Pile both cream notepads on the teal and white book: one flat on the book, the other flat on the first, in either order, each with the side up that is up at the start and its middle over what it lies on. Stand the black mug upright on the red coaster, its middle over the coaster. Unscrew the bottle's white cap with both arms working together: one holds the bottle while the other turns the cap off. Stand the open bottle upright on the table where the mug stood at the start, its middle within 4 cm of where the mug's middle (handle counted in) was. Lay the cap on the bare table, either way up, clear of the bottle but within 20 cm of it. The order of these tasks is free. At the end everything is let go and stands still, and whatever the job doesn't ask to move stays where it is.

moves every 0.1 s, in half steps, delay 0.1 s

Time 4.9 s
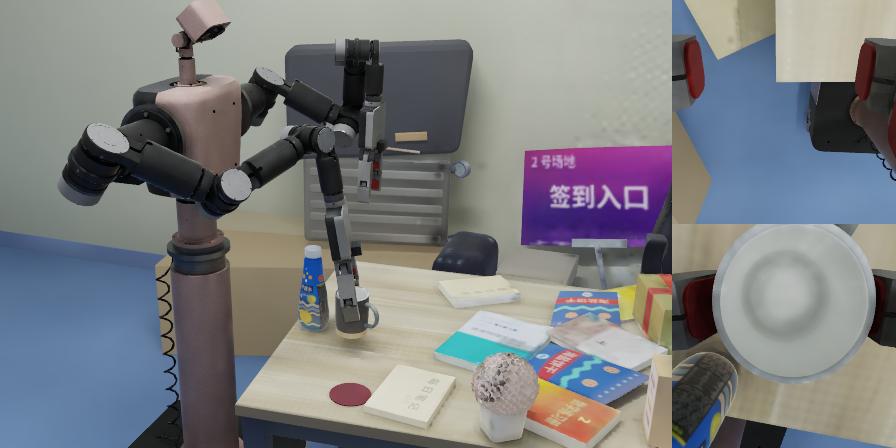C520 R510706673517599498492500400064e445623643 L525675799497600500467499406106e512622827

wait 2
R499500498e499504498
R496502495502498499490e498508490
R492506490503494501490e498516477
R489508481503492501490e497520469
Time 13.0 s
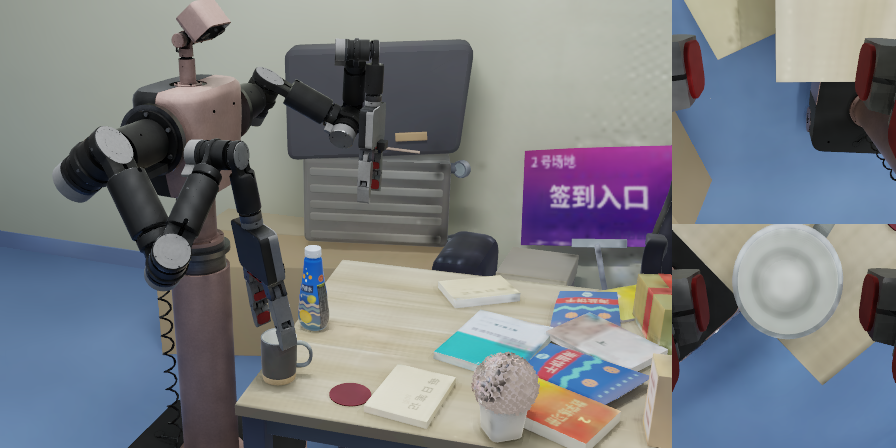C520 R466701635514599508550500413106e422640593 L525675799497600500467499406106e512622827

R499474498
R502492499
hold
hold
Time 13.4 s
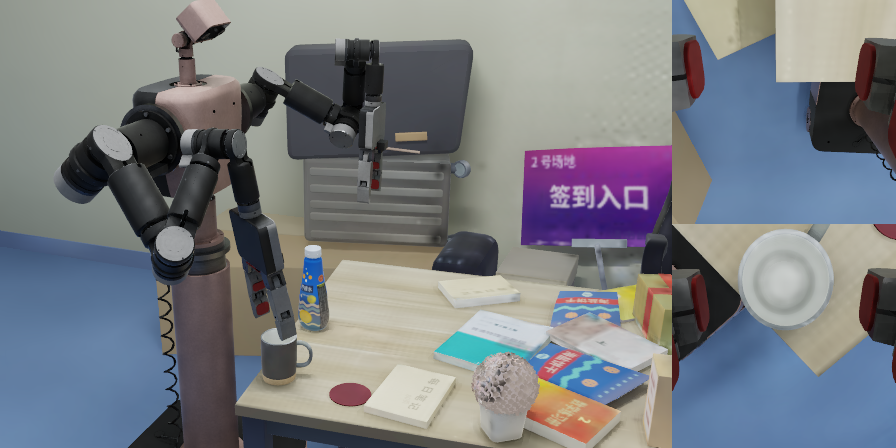C520 R466696634515599508550500413106e424636592 L525675799497600500467499406106e512622827

Re500500500
R503500503502504499500e500500500
R507500508504510499500e500502500
R510498511506512500500e501502502
R515498512506516500500e501500504
R520498514509520501500e503500503
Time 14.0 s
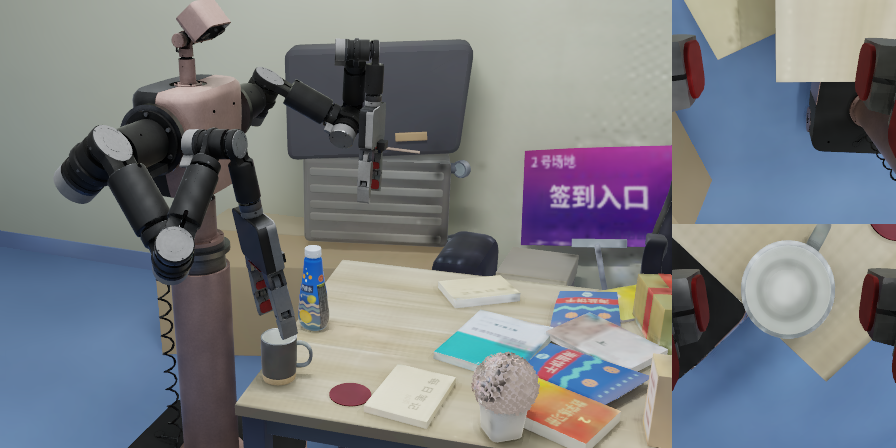C520 R468696636516598510543502410106e424636593 L525675799497600500467499406106e512622827

R523498517511524500500e501502504
R526496518513528500500e501504504
R529496521513530500500e501504504
R534494522515534501500e504502505
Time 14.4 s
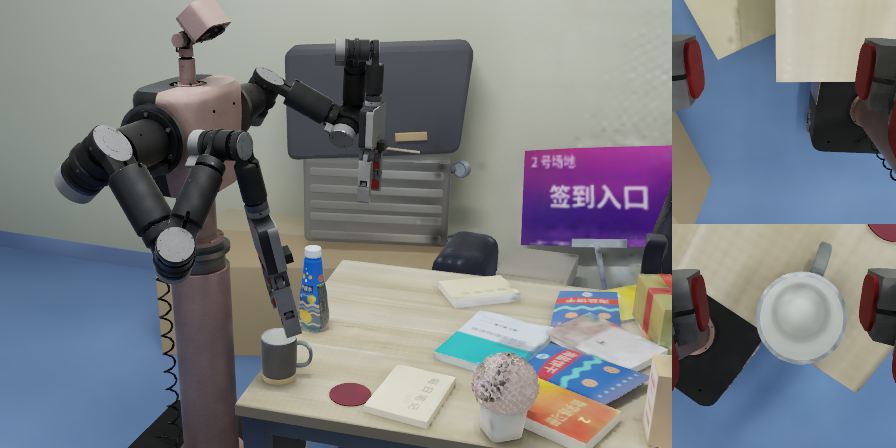C520 R473695640519597515524511403106e424637593 L525675799497600500467499406106e512622827

R538494522518536502500e502504506
R542494521518540502500e502504506
R544492522520542501500e503504508
R546490521522542502500e503504508
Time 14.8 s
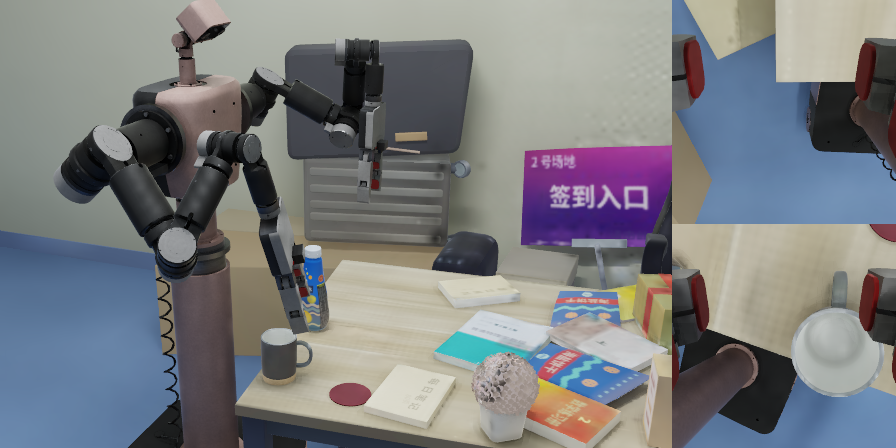C520 R482694645523595522494524403106e425638595 L525675799497600500467499406106e512622827

R550490520523546504500e505502507
R556488518524548506500e505502509
R557486517525548506500e505504509
R559486515527552505500e503506508
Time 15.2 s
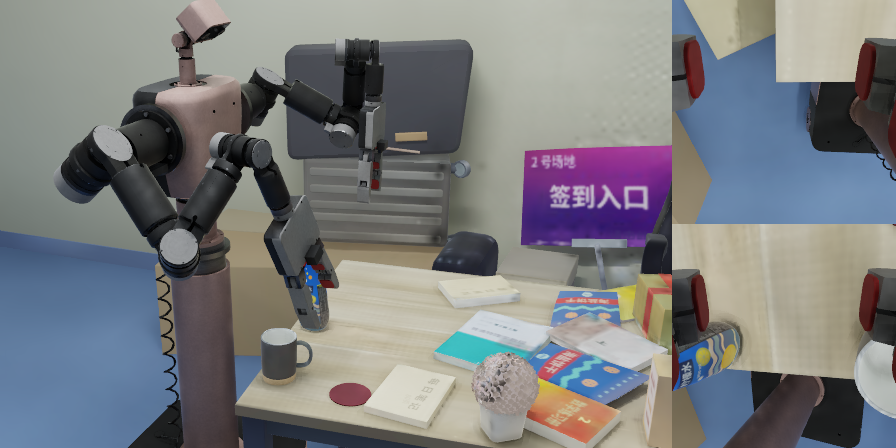C520 R493692649529591530460540418106e425639596 L525675799497600500467499406106e512622827

R562486511528552507500e503506508
R563486509531552508500e504504511
R564486506533554509500e503506509
R566486501534556511500e504504511
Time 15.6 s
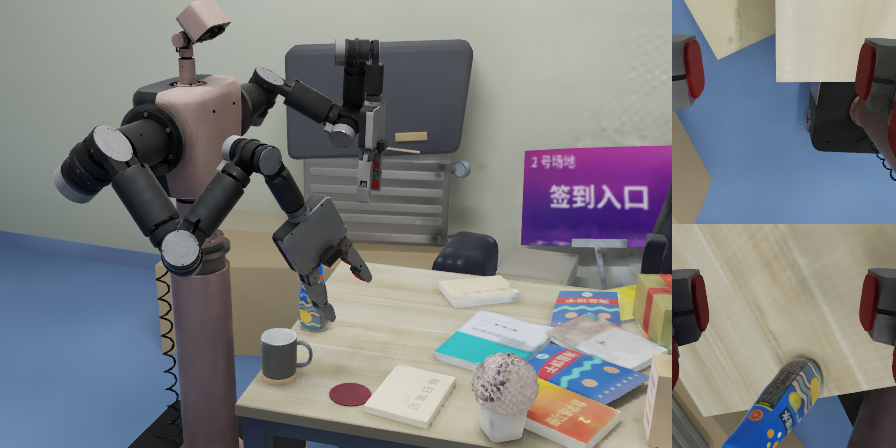C520 R508688652538585536429552452106e426640598 L525675799497600500467499406106e512622827

R567486497534556511500e504504511
R568486494534554511500e504506511
R567486490536554510500e504506511
R565490487538556512500e502508510
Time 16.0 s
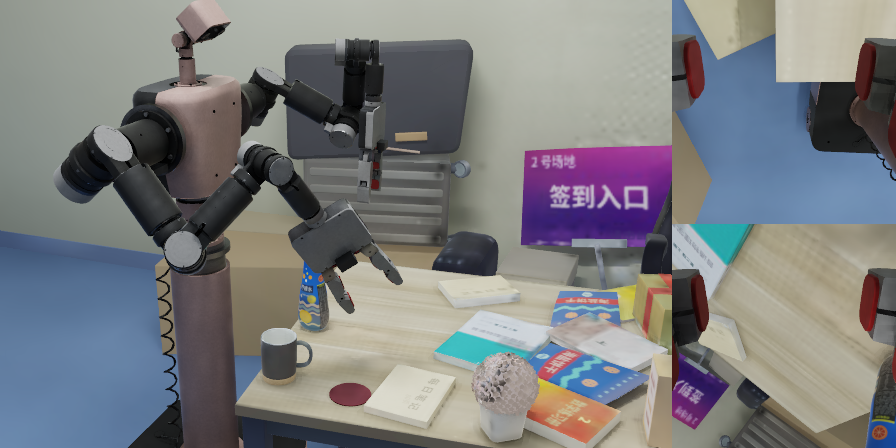C520 R523685651548579539414551502106e427641601 L525675799497600500467499406106e512622827

R566492482539556513500e502506512
R564492477541554513500e504504511
R563494475541552513500e502506510
R560496472541552513500e502506512
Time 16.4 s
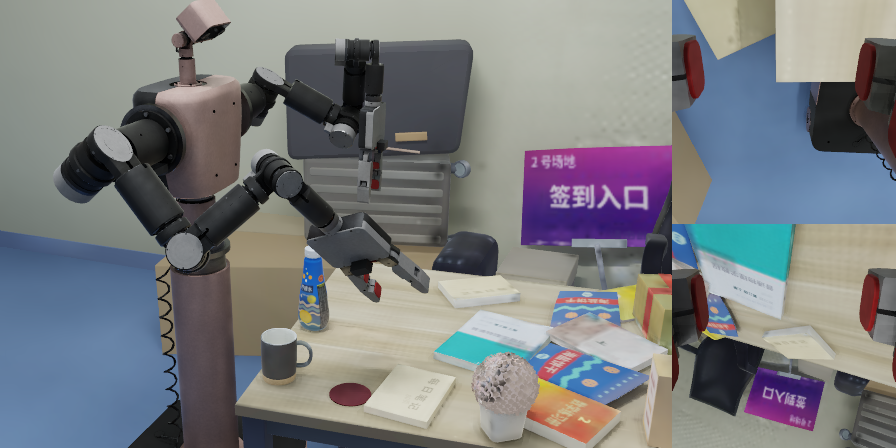C520 R538683647558571540422534552106e427642603 L525675799497600500467499406106e512622827

R557498469543552512500e502508512
R554500467543550512500e502506512
R549506465543550514500e503504514
R546508464543548512500e503506514
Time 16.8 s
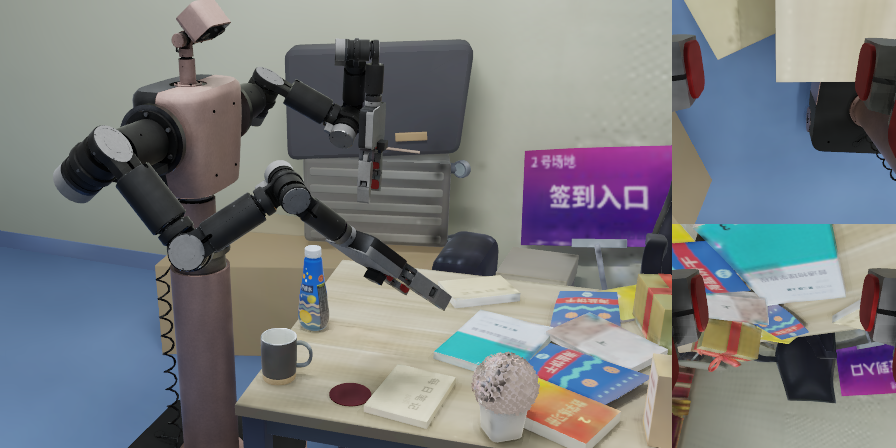C520 R550682640567565537449504586106e428643606 L525675799497600500467499406106e512622827

R546510464543548512500e502504512
R542512463543546512500e504502511
R537514463542544510500e502504512
R533516462542542510500e503504514
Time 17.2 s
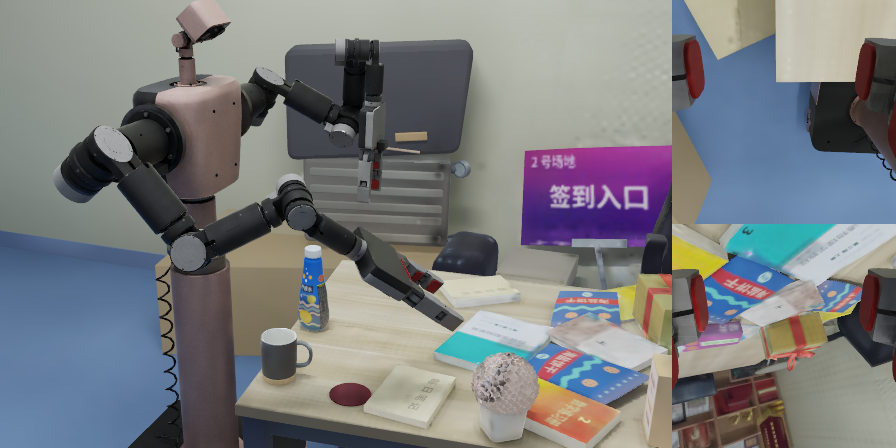C520 R560685631574559532484469594106e428644608 L525675799497600500467499406106e512622827

R529520464542540510500e503504514
R527522464542540510500e502504512
R524522466539538509500e502504512
R521524469539538509500e500504513
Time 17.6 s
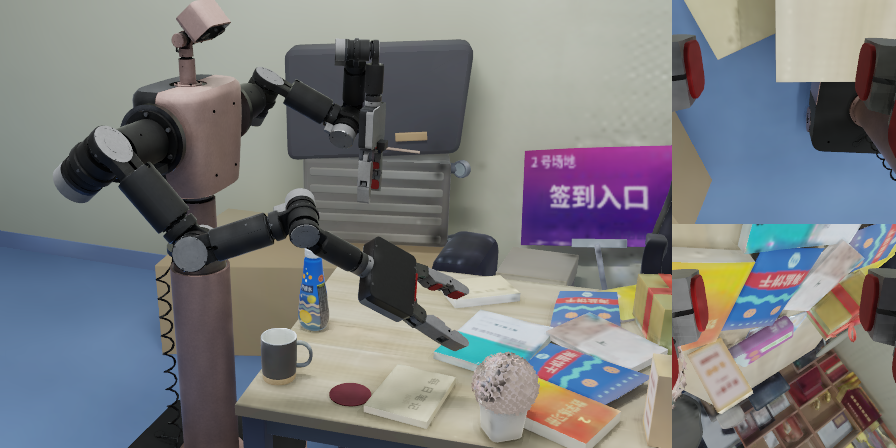C520 R567689623579556526516441579106e429645611 L525675799497600500467499406106e512622827

R518526472539536507500e502504512
R514526474536532506500e502504510
R512528474536530506500e503500509
R511528477534530507500e503500509
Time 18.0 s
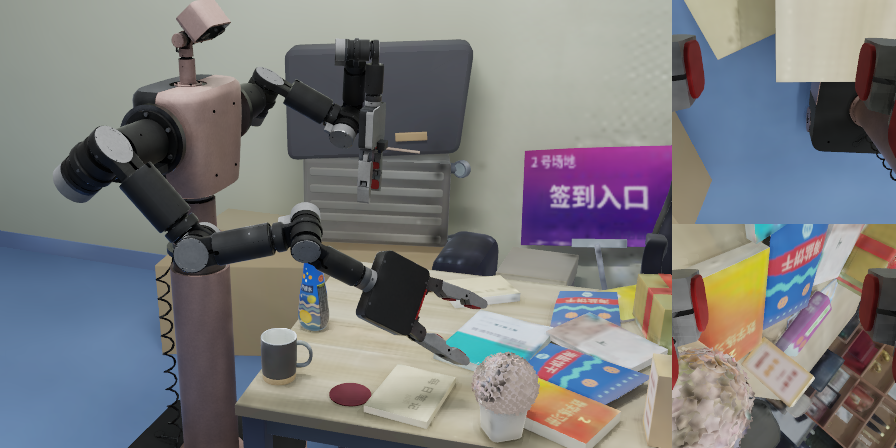C520 R571694616582553521538422551106e429646614 L525675799497600500467499406106e512622827

R509526478532528507500e503500509
R506526481532526505500e502502510
R505526483529526504500e500504511
R506522487527524503500e502504510
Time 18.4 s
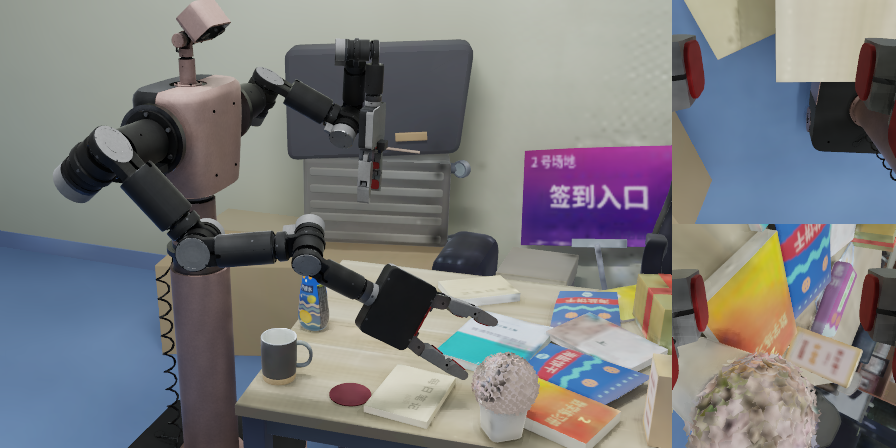C520 R573700611584552516549415520106e429647616 L525675799497600500467499406106e512622827

R502524489527520503500e501502508
R500522489525518504500e502500506
R501520491520518503500e500502506
R500518494518516502500e500502506
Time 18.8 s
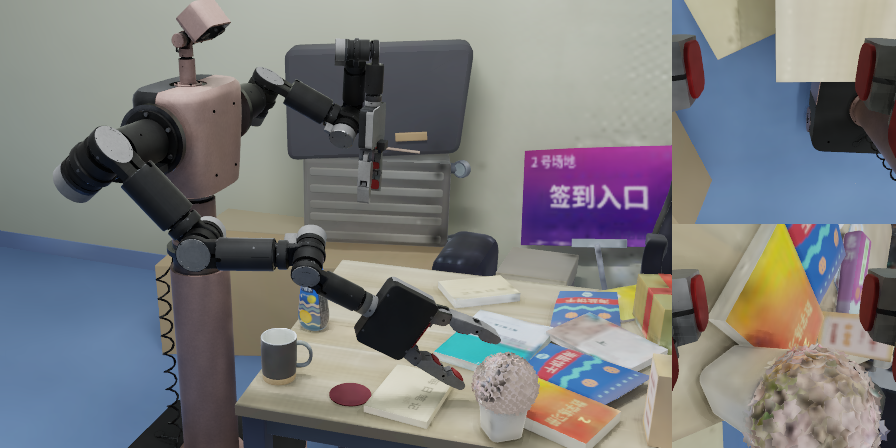C520 R573705608585552512553415495106e429647617 L525675799497600500467499406106e512622827

R499518496518512502500e502500506
R500516496515510501500e503498503
R500510496511510500500e501500504
R499508498509508501500e501500504
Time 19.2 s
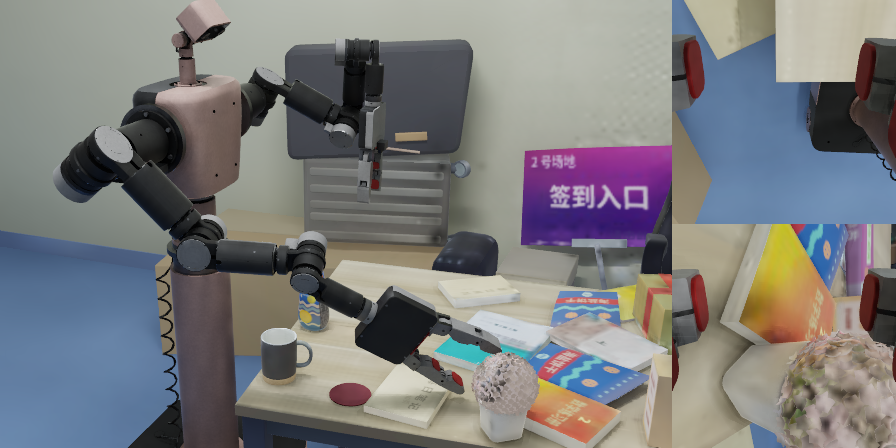C520 R573708607585551510552417480106e429648618 L525675799497600500467499406106e512622827

R500508500507504502500e502498499
Re501496497
Re500500500
hold
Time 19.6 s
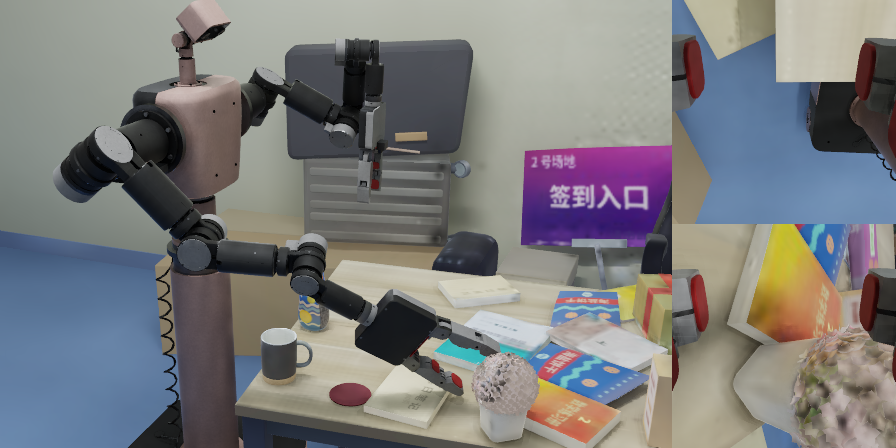C520 R573710607585552510552419475106e430648619 L525675799497600500467499406106e512622827

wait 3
R498500501
R496502501
R496500501
R494502502
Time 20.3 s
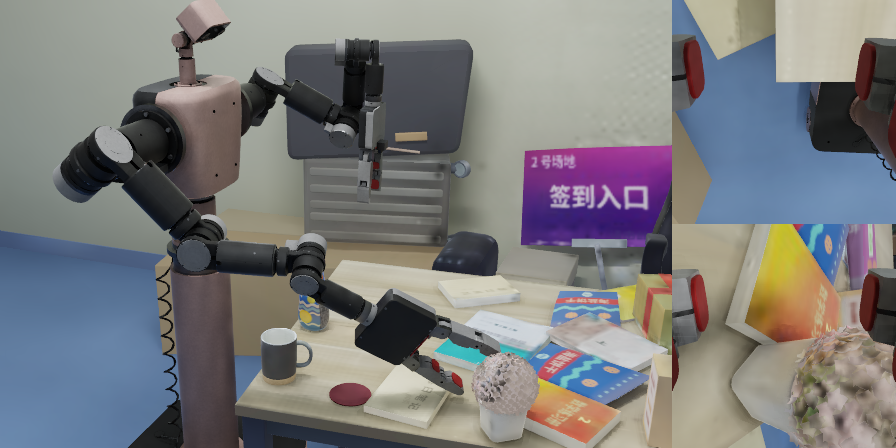C520 R573709607585551510552418475106e429648619 L525675799497600500467499406106e512622827

R496502501
R496504501
R494504502
R496502501
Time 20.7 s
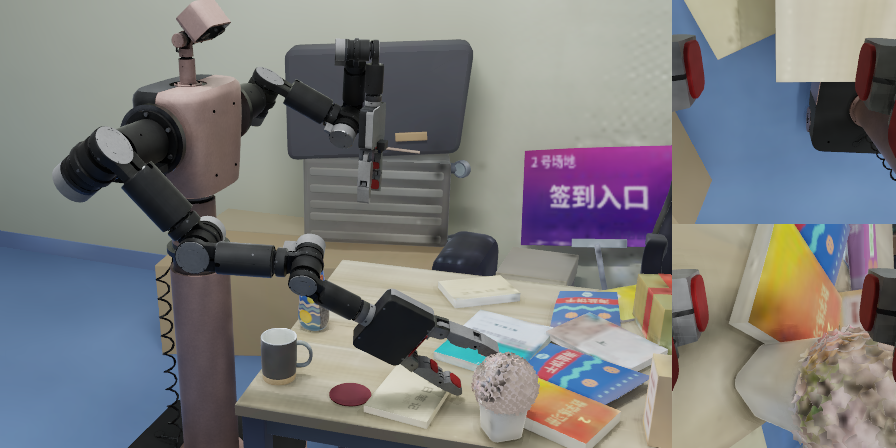C520 R572710607585551510552418475106e429649619 L525675799497600500467499406106e512622827

R498502501
R499504503
R498506501
R500506500
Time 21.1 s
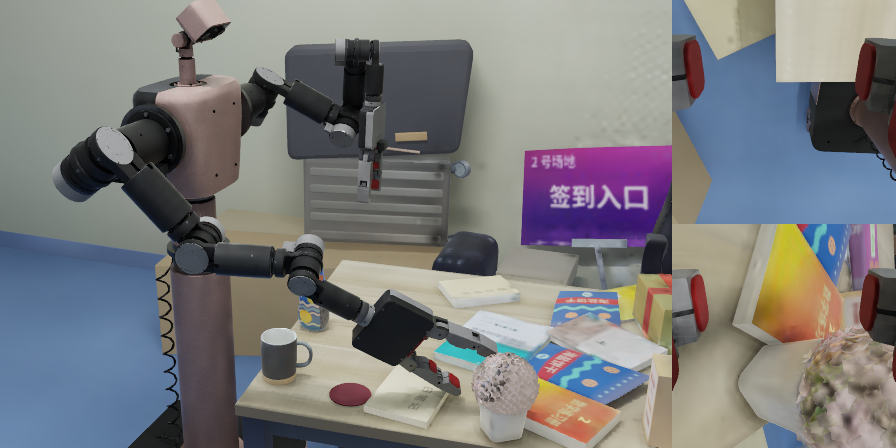C520 R572710608585551510552418475106e428650620 L525675799497600500467499406106e512622827

R500506500
R498506501
hold
R500504500
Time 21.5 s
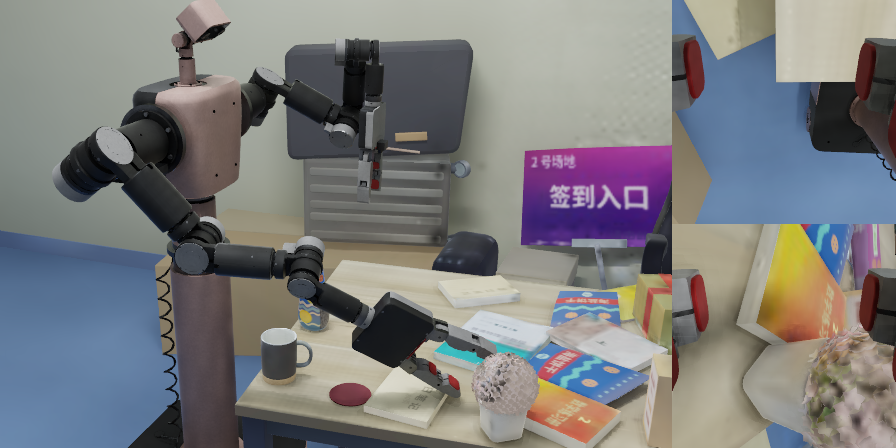C520 R572711608585552510552419475106e428650620 L525675799497600500467499406106e512622827

R500506500
R498506501
R498506501
R499506498
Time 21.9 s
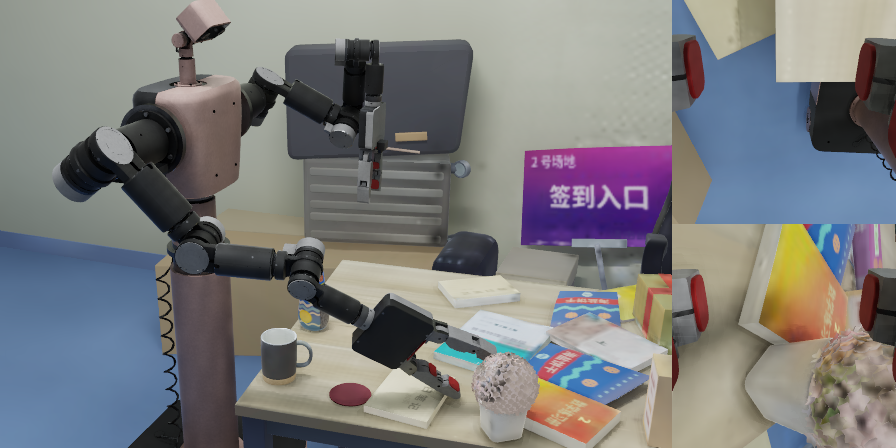C520 R572712608585551510552419475106e428650619 L525675799497600500467499406106e512622827

hold
R498502501
R498504501
R500506500
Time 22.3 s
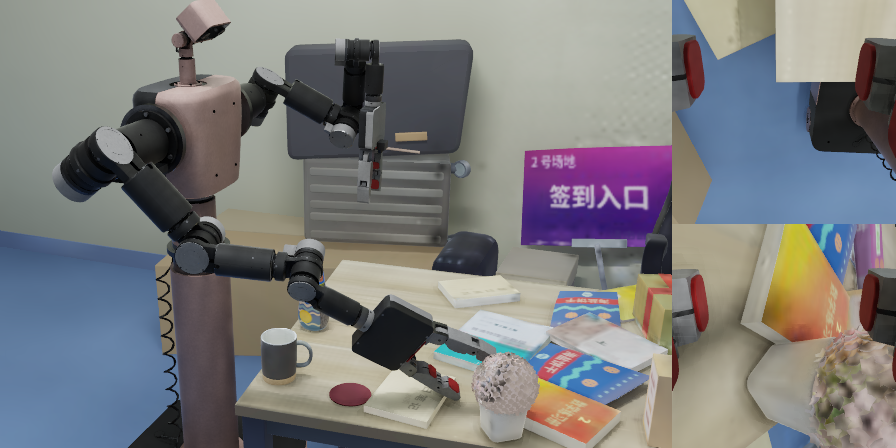C520 R572713608585551510552419475106e428649619 L525675799497600500467499406106e512622827

R500506500
R500506500
hold
R498502501
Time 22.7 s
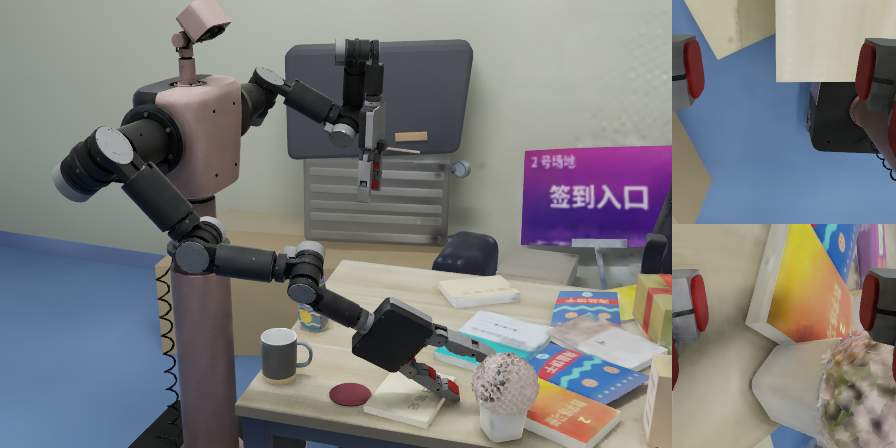C520 R572714608585552510552419474106e429649619 L525675799497600500467499406106e512622827

R498504501
R500504500
R500506500
R500500500
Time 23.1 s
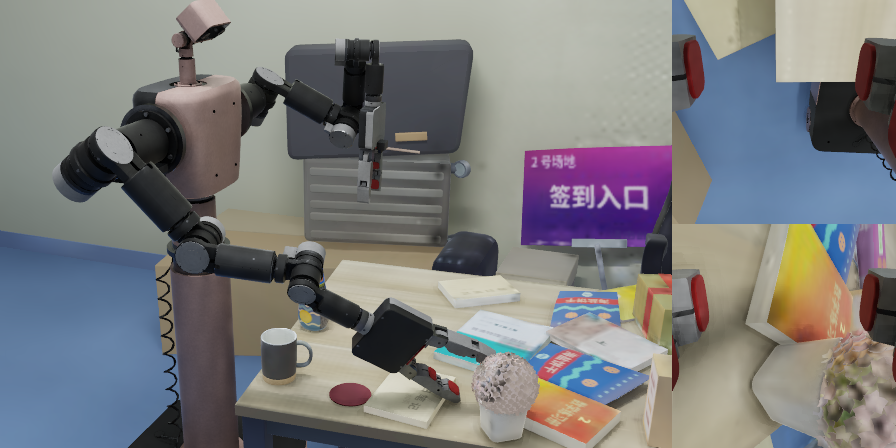C520 R572715608585551510552419474106e429649619 L525675799497600500467499406106e512622827

R500500500
hold
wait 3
R498500501
R496498501502500499500
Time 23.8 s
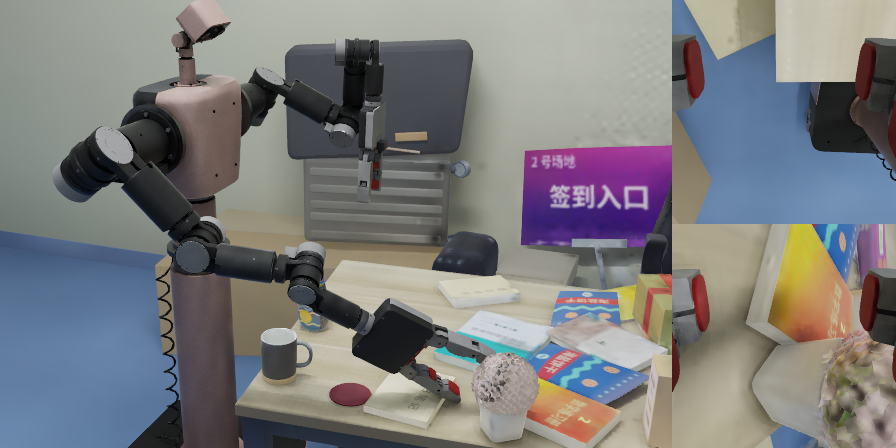C520 R572715608585551510552419475106e428649619 L525675799497600500467499406106e512622827

R487498505
R478500510
R477496513
R477498513
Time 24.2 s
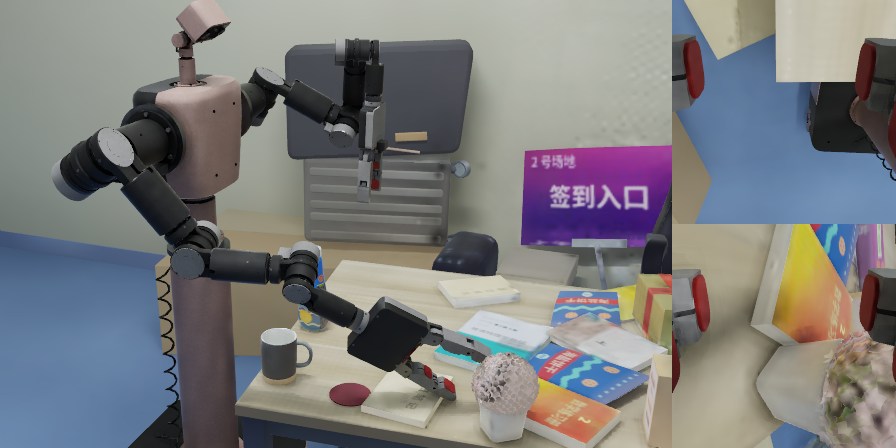C520 R569714609585551510552418475106e425653621 L525675799497600500467499406106e512622827

R483500511
R483500511501498502500
R481500511
R480500509500498500500
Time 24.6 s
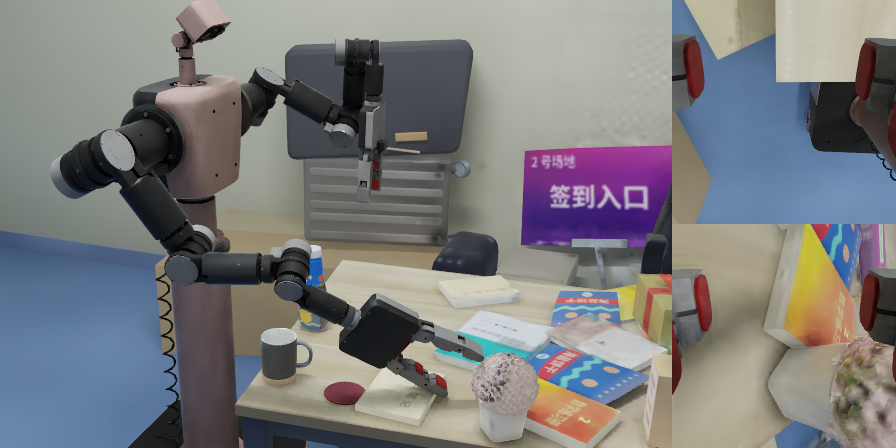C520 R565714612585551511552419475106e421658624 L525675799497600500467499406106e512622827

R479502512
R479502512502498499500
R479502512
R480500509500498500500
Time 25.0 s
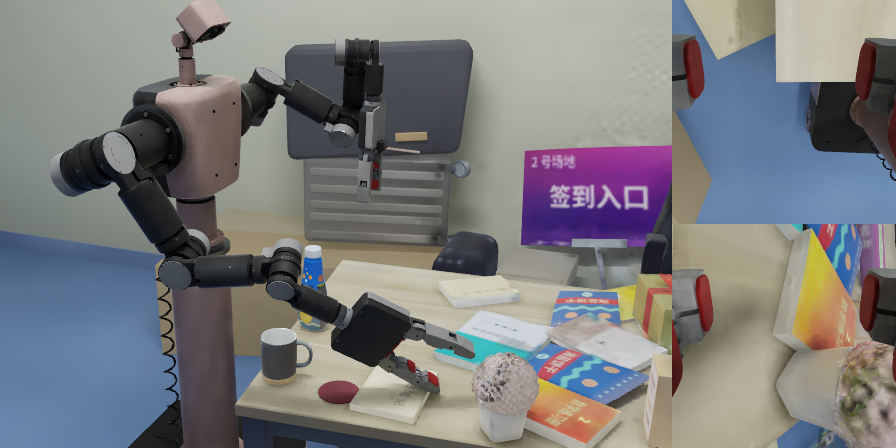C520 R561713614585551513552418476106e417662626 L525675799497600500467499406106e512622827

R479502512
R479502512500498500500
R479500512500496500500
R478502510
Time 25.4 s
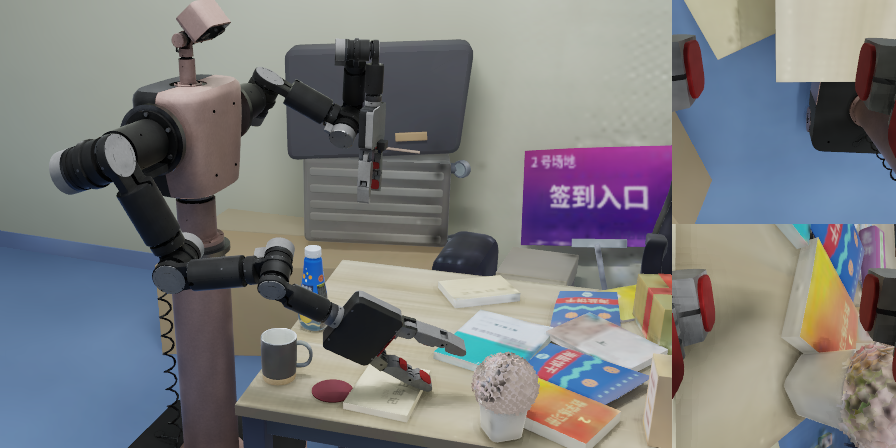C520 R556713616585551514553418477105e414665628 L525675799497600500467499406106e512622827

R477502508
R478502510501498502500
R479504512
R478502510500498500500
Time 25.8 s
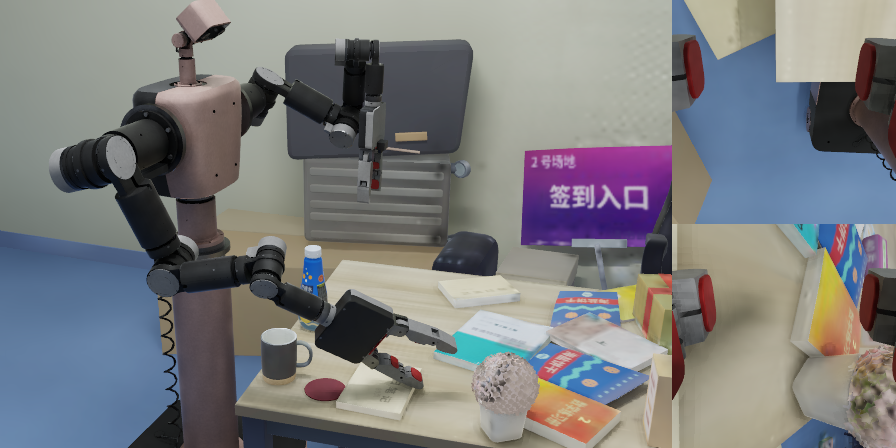C520 R552713619585551515553418478105e410667629 L525675799497600500467499406106e512622827

R476502511
R477502508500498500500
R477502508
R494494500
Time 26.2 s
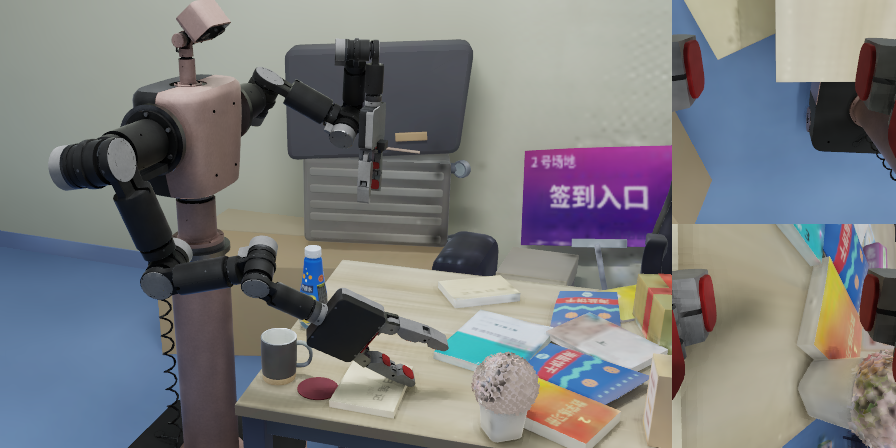C520 R547713621585551517553418479104e407669630 L525675799497600500467499406106e512622827

R512484493
R512468493
R507458495
R509454495
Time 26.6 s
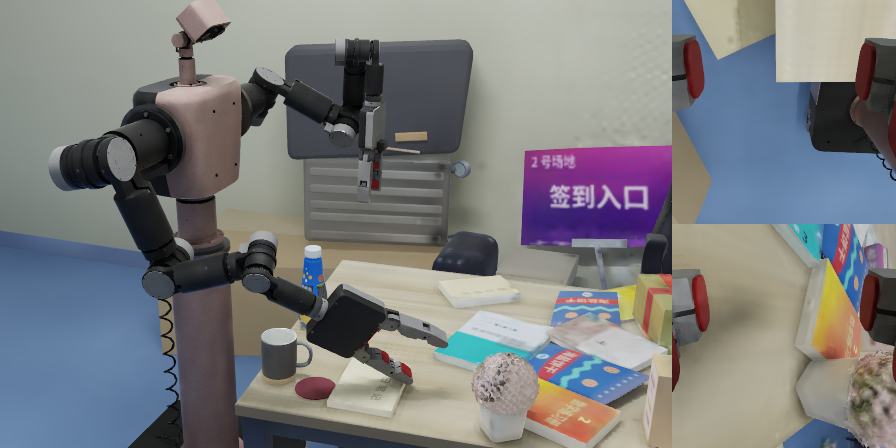C520 R548710621584552517554419479106e408668630 L525675799497600500467499406106e512622827

R509454497
R505474496
R501492497
hold
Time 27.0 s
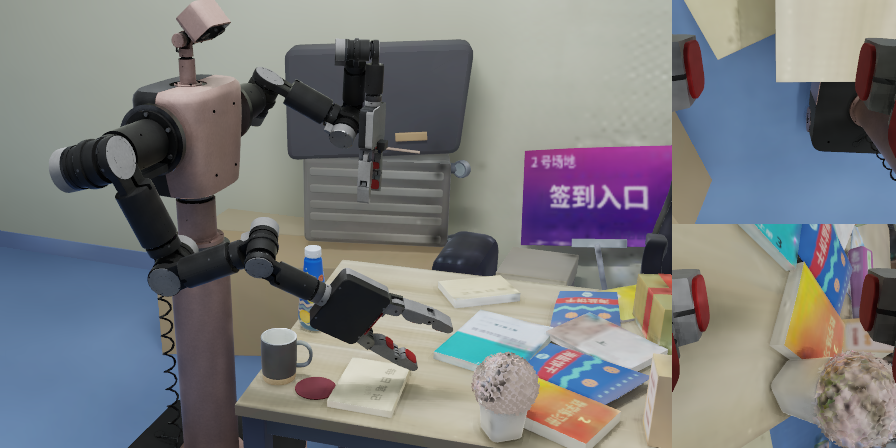C520 R550702620584551517554418479106e411666629 L525675799497600500467499406106e512622827

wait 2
R500498489503502501500e502498495
R499492462504508500500e507494495
R498482424506518500500e511492502
R494478396511528502500e520486508
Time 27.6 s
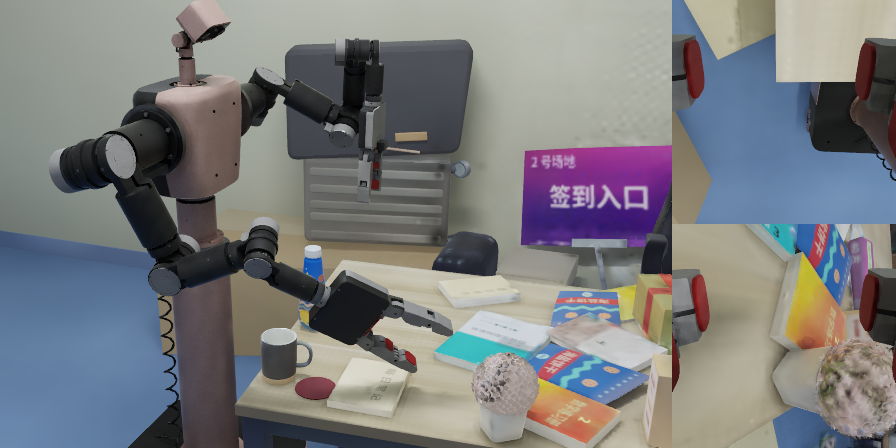C520 R549702615584551515553419474106e412665629 L525675799497600500467499406106e512622827

R485476378518536502500e525482510
R473480369522540502500e526478514
R459488370527542503500e531474516
R444500382531544503500e533470520
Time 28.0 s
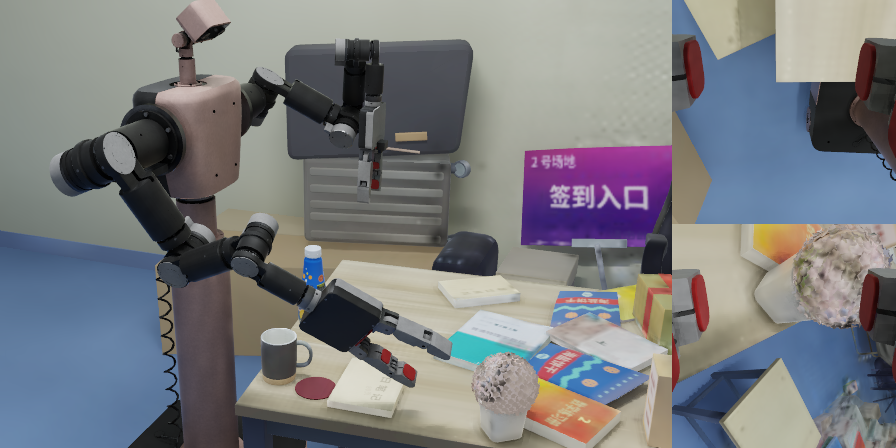C520 R544698588585553498545426449106e417661631 L525675799497600500467499406106e512622827

R433514399538546505500e532468522
R428528426543544506500e532466522
R425540457543540506500e531466527
R429548488544536505500e528466530
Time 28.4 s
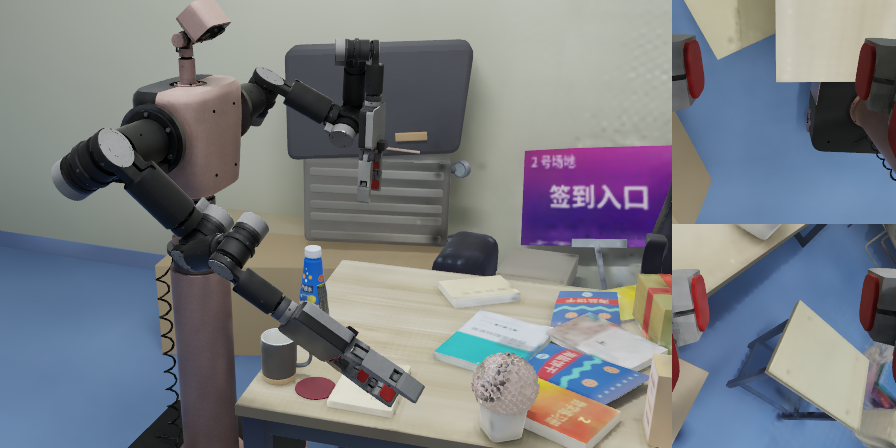C520 R529703568580559487525448418106e424655636 L525675799497600500467499406106e512622827

R434556511544532505500e525466527
R444550533543528506500e522466526
R455544544538522505500e519470523
R464536547531516503500e513476519
